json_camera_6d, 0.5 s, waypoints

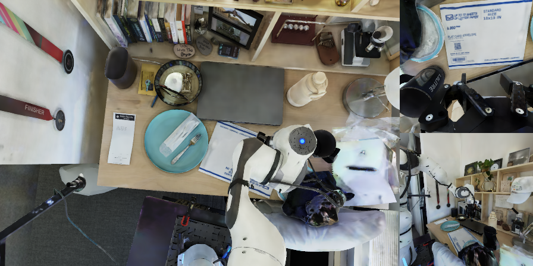R 250 45 1071, 1 9 100, -90 -44 4, 68. Camera 1285, 0 -9 -100
{"arm": {"position": [0.250, 0.045, 1.071], "rotation": [-0.440, 0.895, -0.074, -0.898, -0.438, 0.043], "gripper": 0.068}}

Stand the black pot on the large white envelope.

{"arm": {"position": [0.388, 0.024, 1.071], "rotation": [-0.313, 0.945, -0.090, -0.950, -0.312, 0.033], "gripper": 0.068}}
